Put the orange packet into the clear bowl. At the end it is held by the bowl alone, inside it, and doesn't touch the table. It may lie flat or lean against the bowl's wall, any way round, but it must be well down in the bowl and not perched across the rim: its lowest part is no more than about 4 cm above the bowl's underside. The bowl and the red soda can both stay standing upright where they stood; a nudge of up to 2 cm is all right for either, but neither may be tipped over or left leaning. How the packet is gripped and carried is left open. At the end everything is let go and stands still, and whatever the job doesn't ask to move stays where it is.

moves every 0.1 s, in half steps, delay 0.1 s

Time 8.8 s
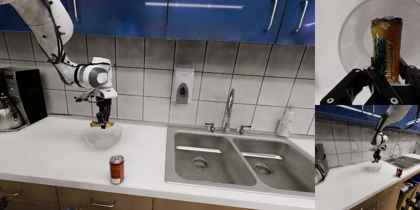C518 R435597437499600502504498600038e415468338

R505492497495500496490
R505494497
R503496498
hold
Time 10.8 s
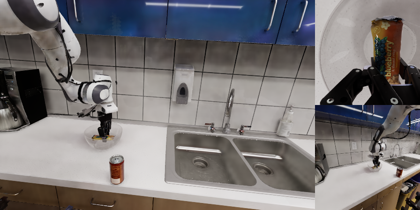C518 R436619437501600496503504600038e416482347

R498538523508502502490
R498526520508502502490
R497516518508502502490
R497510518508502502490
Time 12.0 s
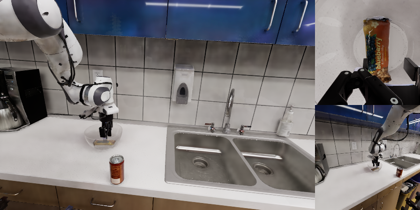C518 R436618442501600500503500600064e417483348

R497338480499502503523
R496342474498502501514
R495368470497500499512
R495396470499500498505
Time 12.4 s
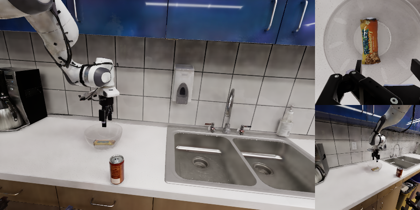C518 R436595444499600501504499600085e417473341

R494440471
R496474474
R497494476
R498502478
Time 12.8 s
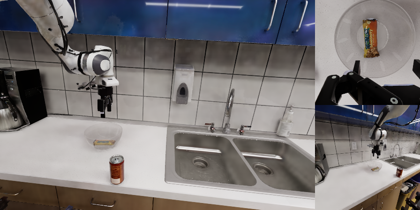C518 R436585443499600501504499600088e416467337

R498500482
R498498485
R497496488
R497494492
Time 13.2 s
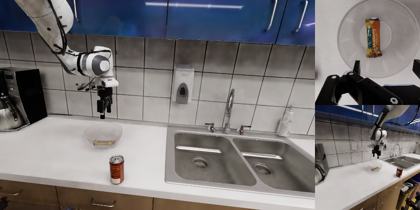C518 R436586441499600500504500600088e416467336

R498496497
hold
hold
R501502506
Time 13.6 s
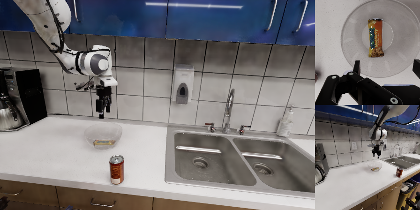C518 R435585439500600499504501600088e415465335

R501504506
R500504504
R500502504
R499502503
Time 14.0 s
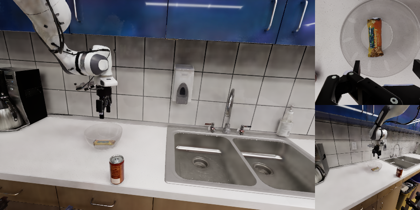C518 R436585440500600500504500600088e415465335

R499502503
hold
hold
hold
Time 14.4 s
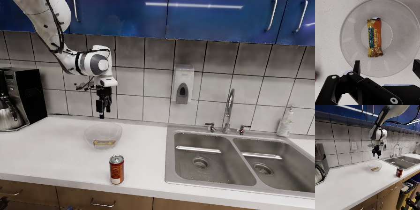C518 R436585440500600500504500600088e415465335

hold
hold
hold
hold
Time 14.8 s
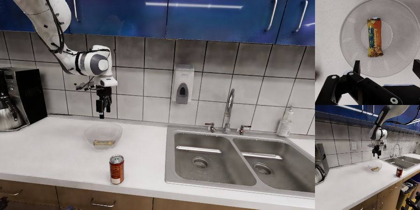C518 R436585440500600500504500600088e415465335

hold
hold
hold
hold
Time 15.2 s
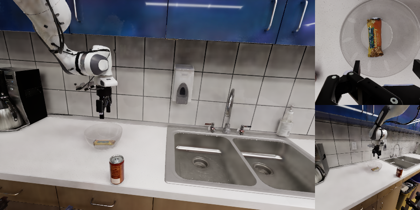C518 R436585440500600500504500600088e415465335

done
